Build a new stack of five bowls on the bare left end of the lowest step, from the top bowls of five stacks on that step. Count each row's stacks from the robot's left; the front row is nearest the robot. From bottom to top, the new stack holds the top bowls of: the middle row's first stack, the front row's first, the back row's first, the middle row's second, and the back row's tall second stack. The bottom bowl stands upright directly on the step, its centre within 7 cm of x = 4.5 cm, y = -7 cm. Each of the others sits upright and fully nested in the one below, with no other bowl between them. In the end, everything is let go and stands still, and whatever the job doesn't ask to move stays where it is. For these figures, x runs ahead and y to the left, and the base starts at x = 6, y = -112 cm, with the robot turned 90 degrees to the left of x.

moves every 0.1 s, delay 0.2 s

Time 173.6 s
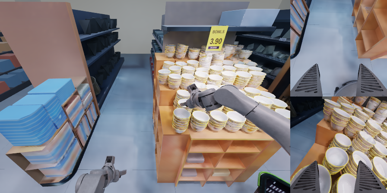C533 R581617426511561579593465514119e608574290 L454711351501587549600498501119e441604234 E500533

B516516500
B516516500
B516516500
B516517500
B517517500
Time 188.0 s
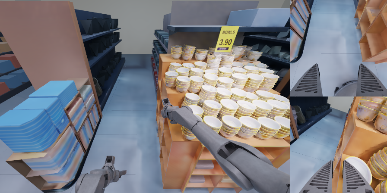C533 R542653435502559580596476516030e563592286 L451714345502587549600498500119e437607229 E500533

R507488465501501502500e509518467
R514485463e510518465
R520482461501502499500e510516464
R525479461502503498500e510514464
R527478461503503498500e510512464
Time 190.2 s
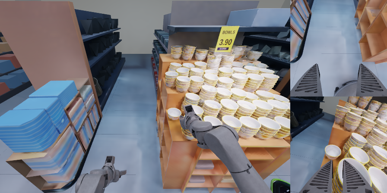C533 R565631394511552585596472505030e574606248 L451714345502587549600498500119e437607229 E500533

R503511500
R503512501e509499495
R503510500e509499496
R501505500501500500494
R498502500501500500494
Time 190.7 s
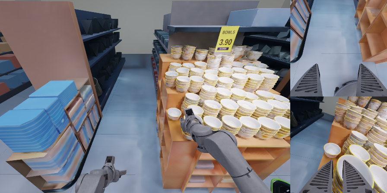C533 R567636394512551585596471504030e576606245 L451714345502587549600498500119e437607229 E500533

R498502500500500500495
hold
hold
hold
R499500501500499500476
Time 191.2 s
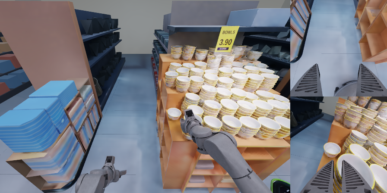C533 R567637394512551585596471504024e578606244 L451714345502587549600498500119e437607229 E500533

R500499501500500500476
R500499501500500500493
hold
hold
hold
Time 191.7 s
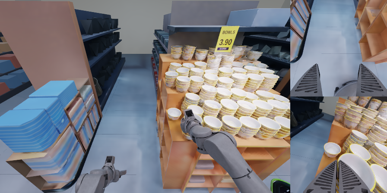C533 R567637394511551585596471504004e577606245 L451714345502587549600498500119e437607229 E500533

R500494501
R499489502
R498483504
R500482504
R500487503
R500488503
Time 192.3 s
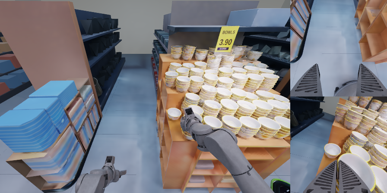C533 R566634395511552585596471505004e577606247 L451714345502587549600498500119e437607229 E500533

R499485503
R500487503
R499487504e504498508
R499486505e505497511
R501485506
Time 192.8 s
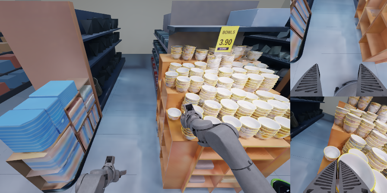C533 R566629396511552585596471505004e576606250 L451714345502587549600498500119e437607229 E500533

R499486507
R498486508
R497485510
R498489507
R499495503e505498505
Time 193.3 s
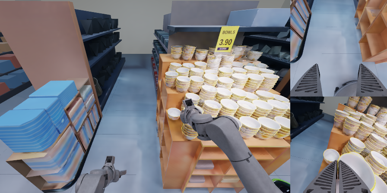C533 R565623399511552585596471505004e577605255 L451714345502587549600498500119e437607229 E500533

Re506498501
R502498501
R501498501
R500498501
hold
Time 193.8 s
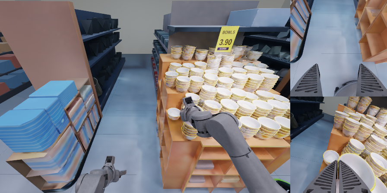C533 R565622400511552585596471505004e577603259 L451714345502587549600498500119e437607229 E500533

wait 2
R493500506500499501496e501499504
R476502519500496502496e502494517
R458504534500493502496e503488533
R454502546500494502496e505481547
R465499553500496501496e507473554
R486495555500500500496e508468554
R507492552500503499496e508467548
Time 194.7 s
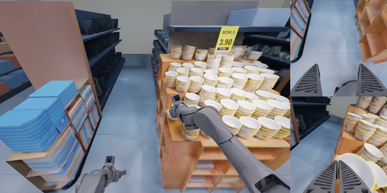C533 R547626412501554584596475514004e578599271 L451714345502587549600498500119e437607229 E500533

R520489544501505498496e507470538
R521488530501505498496e505479524
R512491515501503499496e502490511
R504495505
hold
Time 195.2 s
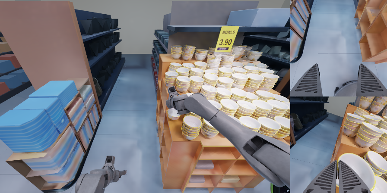C533 R549625431506554584596473510004e581587289 L451714345502587549600498500119e437607229 E500533

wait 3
R500507503e497501500
R502521512500501501496e489503501
R504537521500502502496e480504502
R502550522e473505503
R498553518500500500496e470504503
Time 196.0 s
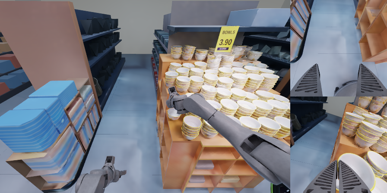C533 R550629435507554584596474509004e579587290 L451714345502587549600498500119e437607229 E500533

R494546512500498498496e473503502
R493530506e482501501
R495512502e492500501
R498501502
hold
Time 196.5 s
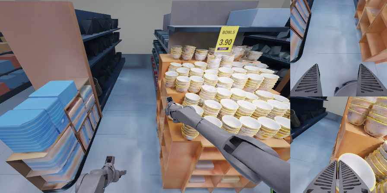C533 R550650441506554584596474510004e568588291 L451714345502587549600498500119e437607229 E500533

hold
hold
hold
hold
hold
hold
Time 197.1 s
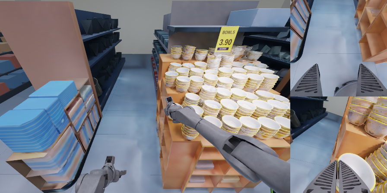C533 R550650442506554584596474510004e568588291 L451714345502587549600498500119e437607229 E500533

R499505500
R498510501
R498512501
R498511501
R499512501
R500512500
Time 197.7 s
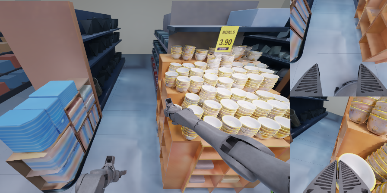C533 R549654442506554584596473510004e566588291 L451714345502587549600498500119e437607229 E500533

R500507500
R500505500
R499504501
R500503500500499500527
R500500500500499500527
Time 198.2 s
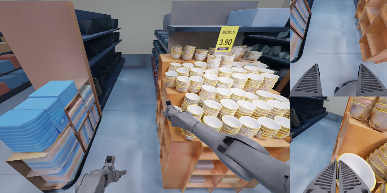C533 R549658442506554584596473510004e563588291 L451714345502587549600498500119e437607229 E500533

R501500500500500500521
R500501499500500500505
hold
hold
hold
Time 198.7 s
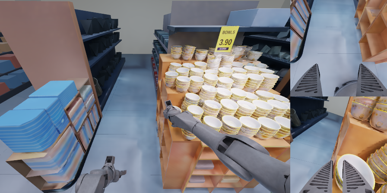C533 R549658442506554584596473510030e563588291 L451714345502587549600498500119e437607229 E500533

R498496499
R496491499
R496489499
R497489498
R498488498
R498489498
